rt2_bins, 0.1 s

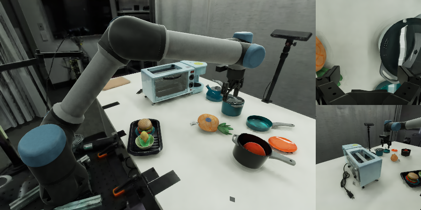R 792 -65 132, -1 0 -100, 100 6 -1, 85. Camera 121 -479 512, 44 75 -50, 85 -53 -5

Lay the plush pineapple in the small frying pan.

0 111 126 125 128 127 141 1
